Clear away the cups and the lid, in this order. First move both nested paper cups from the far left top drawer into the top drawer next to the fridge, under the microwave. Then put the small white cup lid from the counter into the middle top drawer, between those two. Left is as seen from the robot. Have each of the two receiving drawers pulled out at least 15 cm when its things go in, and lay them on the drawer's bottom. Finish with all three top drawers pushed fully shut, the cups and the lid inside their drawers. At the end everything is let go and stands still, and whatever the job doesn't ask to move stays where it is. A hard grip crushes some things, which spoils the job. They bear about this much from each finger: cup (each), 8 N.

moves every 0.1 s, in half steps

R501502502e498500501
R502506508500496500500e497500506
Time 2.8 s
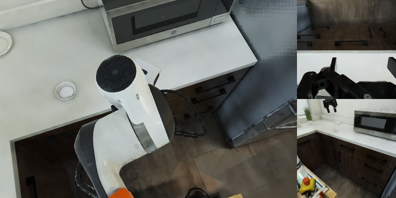C567 R503671318510598516405514473089e546602196

R504514520500492500500e493498513
R509522534502486499500e490496519
R515532549502480499500e485496528
R521542561502476499500e481494537
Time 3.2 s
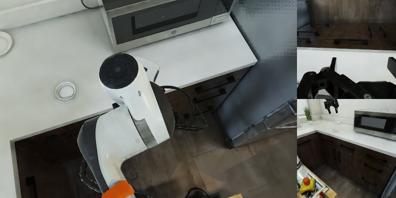C567 R504673322509598517407514467089e545602199

R527552572503470496500e478494543
R531560581503466496500e477496551
R536566585503462496500e476496558
R542574588504460495500e480498565
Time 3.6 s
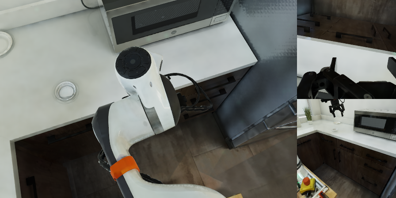C567 R508680331508598519412516455089e542601205

R549580592505456497500e483500570
R556586593505454497500e487502575
R563590593507452496500e492504579
R569594592507450496500e498508585
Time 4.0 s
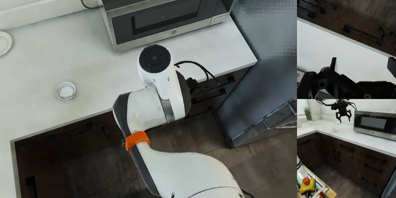C567 R517694347506597524426520436089e540602218

R575596589509448495500e506510588
R582598586511448494500e511514589
R588600580512448493500e520518589
R597602576513448491500e527522590
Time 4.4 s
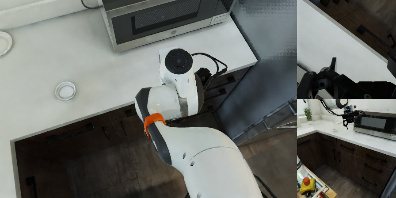C567 R530709360503596529446526420089e542604231

R604602567515448490500e535526588
R609600560517450489500e545530585
R610596553517452489500e554532580
R609592544518454488500e560536575
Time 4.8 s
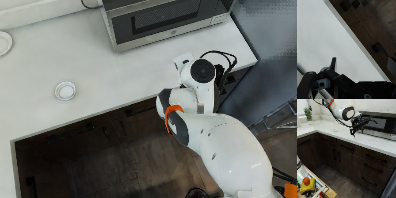C567 R547725368501593536469535412089e549608243

R606588537519456485500e563538568
R605584528521458484500e567540562
R602580518520460483500e569542554
R601574512519464481500e571542548
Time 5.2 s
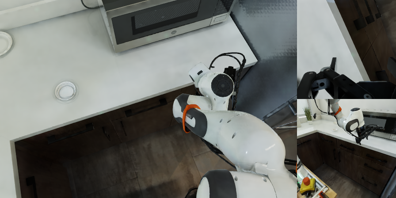C567 R562737372500590544488543411089e557613252

R598568505519466481500e572544541
R595562500518468479500e571542532
R589556493518472479500e569542527
R583550490518476479500e566540522
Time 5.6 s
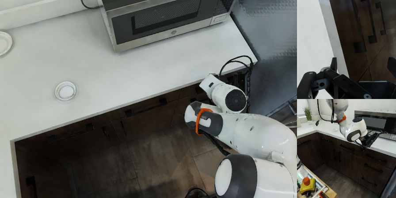C567 R579748372502585552508552415089e568620258

R574544486517478480500e562538515
R569538484514480479500e556536511
R561530483512482480500e551532507
R551522484511486483500e545526503
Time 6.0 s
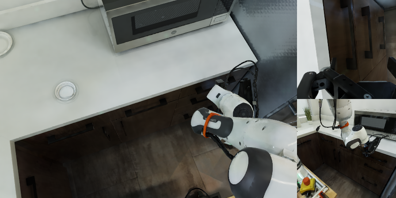C567 R589754369505582557519555419089e576625261

R540516486510488485500e538522500
R531512486507492487500e529516498
R519506490506494490500e520510496
R510500493504496495500e512504496
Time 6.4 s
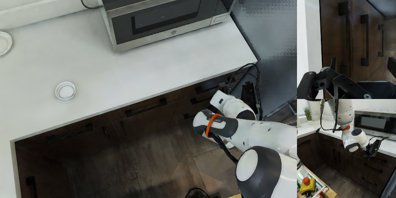C567 R594758368507580560527556422088e580628261

R503496496
R502494495
R504494495
R506494494
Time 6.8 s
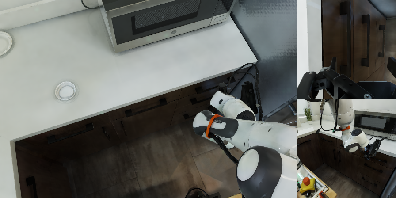C567 R594758368507579561528557423088e581629261

R505496493
R503496494
R502498495
R498498496
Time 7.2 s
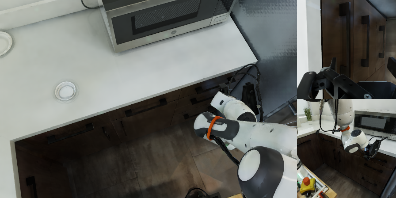C567 R595757367507579561528557423088e581629261

hold
hold
R500496500
R500496500
R500496500
R500496500
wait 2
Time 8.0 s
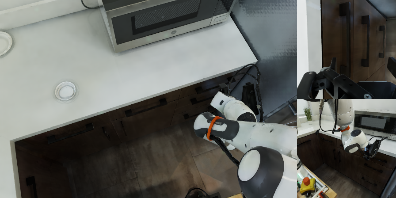C567 R595757367507579561528558423088e581629261

hold
hold
hold
hold
R495518521499500498460
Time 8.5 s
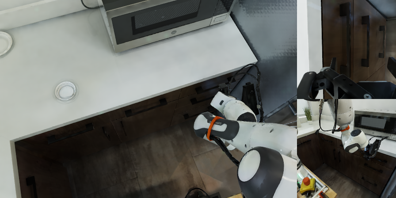C567 R595757367507579561528558423088e581628261

R493536542499500498460
R492552566500500500460
R493566585501502502460
R500582593501502502462
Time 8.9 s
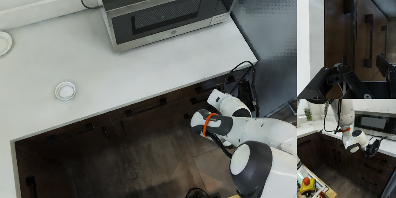C567 R592760373508579561529557423051e579632266

R505592595499502503473
R509600590499502503482
R515602587501502502492
R518594577
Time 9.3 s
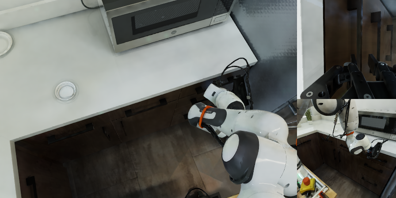C567 R592770383507579561528557423028e578642274

R518586568
R515566549
R514548535
R510534524
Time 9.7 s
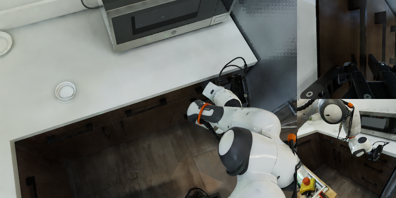C567 R593777388507578562528558423028e579650278

R511526517
R509526513497500499472
R507526510497500499472
R506524508497500499475
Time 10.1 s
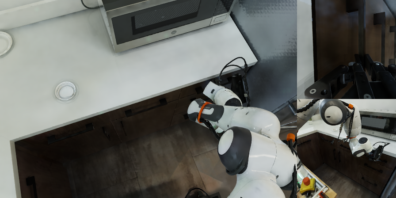C567 R594778389507579561527557423014e579651279

R502514512499498498485
R502514512499498498486
R502514512499498498486
R502514512
R502514512
R502514512
R502514512
R508514494
R512512476496498497490
R523512449494498497490
R531512422494498497490
R540512397491498496490
